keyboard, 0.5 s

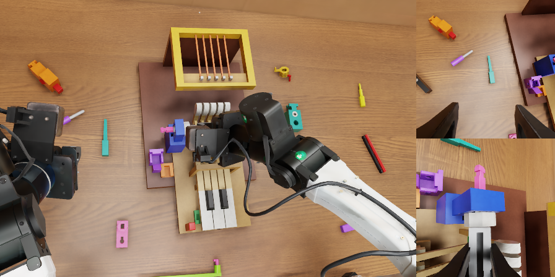R 154 707 231, -54 75 38, -10 -51 86, 17. L -102 608 147, 17 78 60, 99 -15 -8, 49. Camera 860, 22 93 28, 97 -23 0

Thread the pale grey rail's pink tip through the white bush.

R> z33
